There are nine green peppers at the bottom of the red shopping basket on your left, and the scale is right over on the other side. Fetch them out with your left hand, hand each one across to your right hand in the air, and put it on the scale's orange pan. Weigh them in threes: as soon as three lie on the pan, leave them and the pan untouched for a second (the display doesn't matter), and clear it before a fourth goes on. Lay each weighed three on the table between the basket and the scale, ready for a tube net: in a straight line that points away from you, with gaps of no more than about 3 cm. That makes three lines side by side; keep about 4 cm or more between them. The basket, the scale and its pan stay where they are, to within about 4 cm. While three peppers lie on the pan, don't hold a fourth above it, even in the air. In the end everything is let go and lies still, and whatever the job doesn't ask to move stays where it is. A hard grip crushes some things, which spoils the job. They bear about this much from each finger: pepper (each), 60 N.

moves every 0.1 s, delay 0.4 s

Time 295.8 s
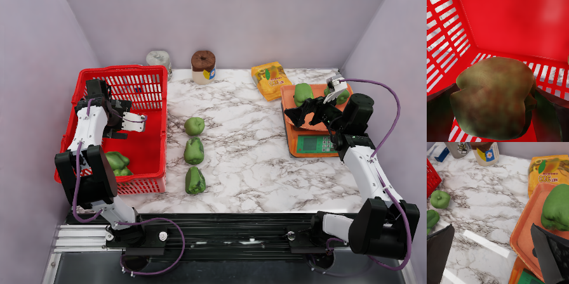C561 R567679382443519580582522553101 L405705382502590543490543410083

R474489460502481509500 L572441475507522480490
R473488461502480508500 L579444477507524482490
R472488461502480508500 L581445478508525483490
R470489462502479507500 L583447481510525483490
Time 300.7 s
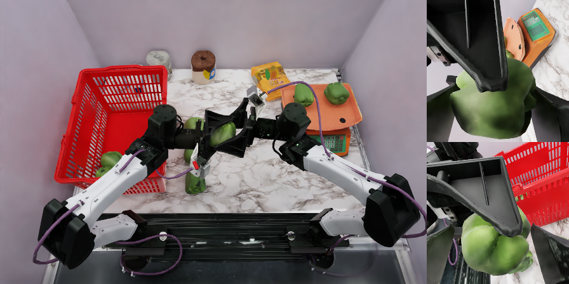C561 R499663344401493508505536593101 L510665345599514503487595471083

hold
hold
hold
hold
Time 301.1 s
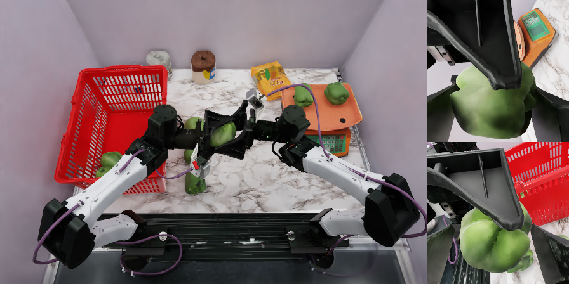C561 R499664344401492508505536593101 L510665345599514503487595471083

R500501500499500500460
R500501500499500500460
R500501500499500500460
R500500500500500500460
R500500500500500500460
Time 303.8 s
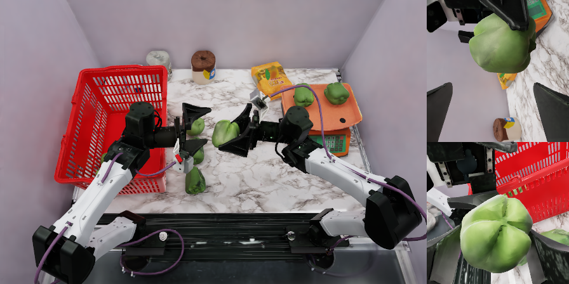C561 R505666345401494511508538592077 L492661348597518518491590457103

R573528537494529485490 L432525503457450493500
R574524540495530485490 L429530501462451492500
R576518542498530485490 L427534500469453490500
R577511544501531485490 L428535499474455490500
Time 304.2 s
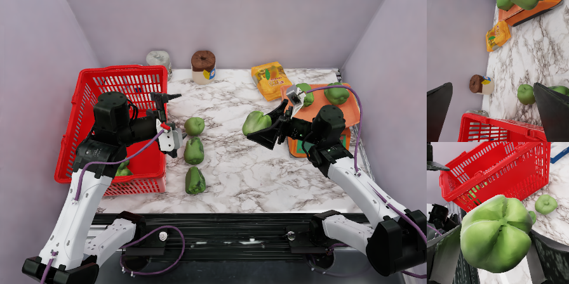C561 R528667355407501537534539585077 L476649349584527547517570430103

R578510545501531484490 L428539499477454489500
R579511545501531484490 L430548499477453489500
R582511546500532483490 L433558499477450488500
R584510546501534483490 L434561499478448488500
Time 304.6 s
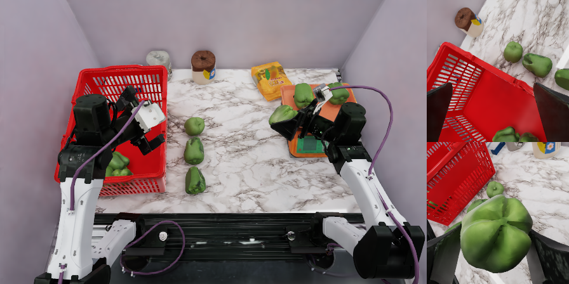C561 R552675368426515565565538566077 L454655351556540573557545431103

R581512546502535484490 L440563498479446489500
R579513545504535484490 L443561499481444491500
R565520542506530486490 L452565502483444493500
R554525539507524487490 L460568503484444495500
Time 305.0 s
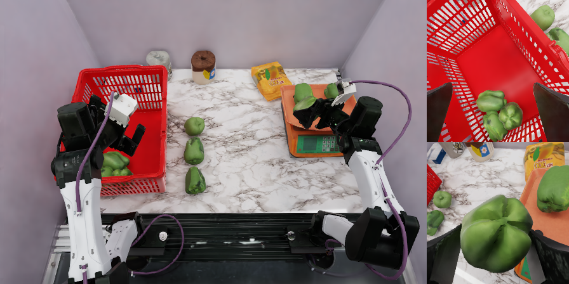C561 R575680381454526585587529539077 L432666351521552583587528460103

R534528528507514491490 L469572505485451498500
R518534516506506494490 L473571507487456500500
R509529507505502496490 L478563505489469502500
R505520505505500496490 L485554502491480501500
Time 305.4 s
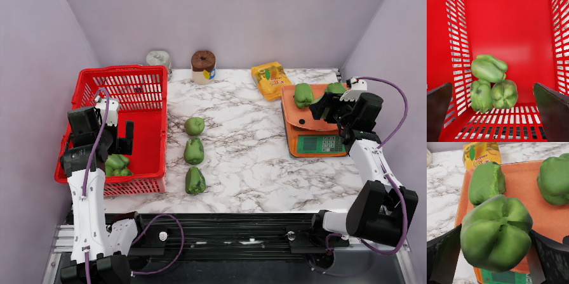C561 R595691393485534593598519509076 L417685350486569571599517503103

R505509505505500496490 L491531501497489501500
R504505504505499496490 L495515502500494501500
R503505502503499497490 L497506501501496501500
R503505500502499497490 L497505500501497501500
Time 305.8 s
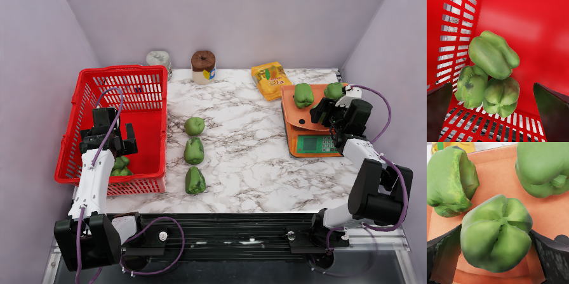C561 R600705396494537593599516500076 L410707350465581547592520535103

R503505500 L498506498500497501500
R502505499 L498506497499497501500
R502505499 L499506497
R502505499 L500504498
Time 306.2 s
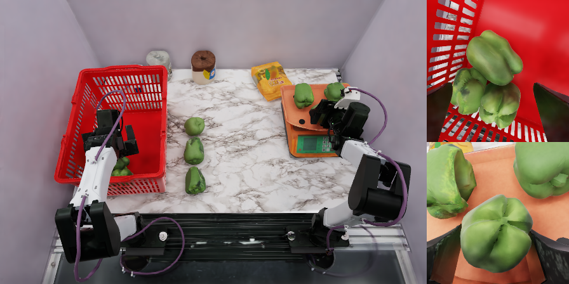C561 R600706398495534594599515500076 L409712351462581545590520539103

R502505499 L500503499
R501505499 L501503499
R500505498 L502502500
R500505498
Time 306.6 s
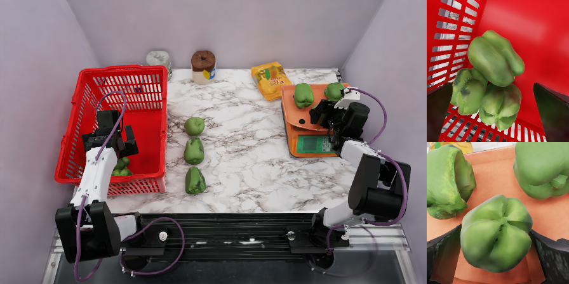C561 R600706398495533594599514500076 L408712351460581544589521541103

R500505498
R500505498
R500505498
R500504498
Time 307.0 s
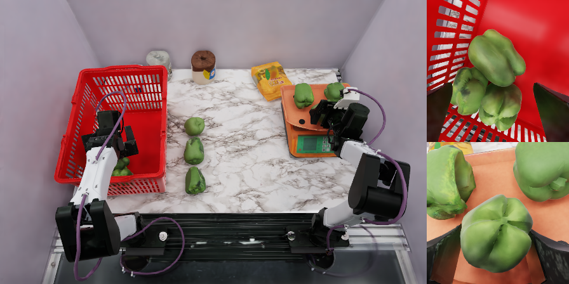C561 R601706398495532595599512501076 L408713351460581543588522542103

R500504498
R500504498
R500504498
R500504498
R500504498
R500504498
R500504498
R500504498
R500504498
R500504498
R500503498
R499503498499500501514
R499503499499500501512
R499503499499500501511
R500494503
R500493504
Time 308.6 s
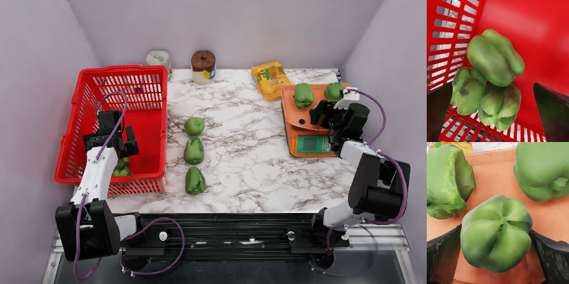C561 R601706398494532595599512502076 L408713351460581543588522541103

R500493504
R500493504502500500510
R500494503502500500510
R500494503502500500508
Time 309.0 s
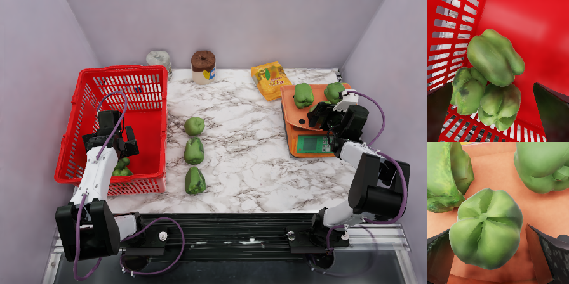C561 R600709397494535594599513501087 L408713351460581543588522541103

R501495503
R501495503
R501495503
R500494495499500500500
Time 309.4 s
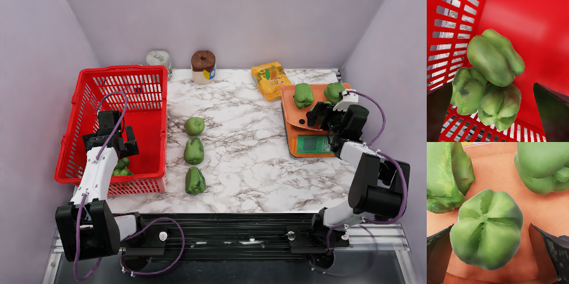C561 R600709397494534594599513502096 L408713351460581543588522541103

R499493488496499501500
R499484473493498501500
R500475459491498501500
R500464450485495499500
R498459447480490496500
R497465464470483491507
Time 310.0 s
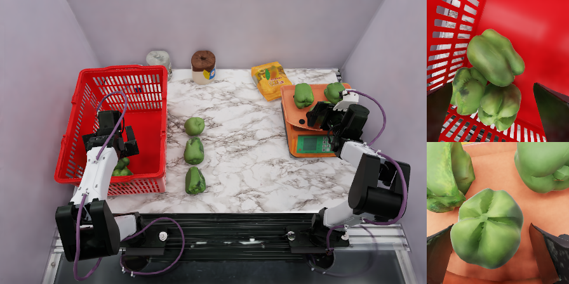C561 R600709396494536593599514501096 L408713351460581543588522541103

R495479476461477488507
R493495499465478489506
R491506511473481491500
R489514502482486494500
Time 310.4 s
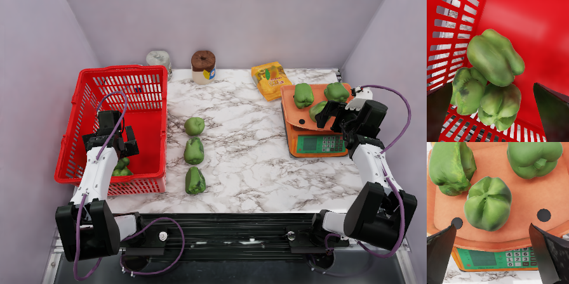C561 R603695385494546589599513500097 L408713351460581543588522541103

R492508495490491496500
R495501492496494497500
R497496495500496497500
R498493499502496497500
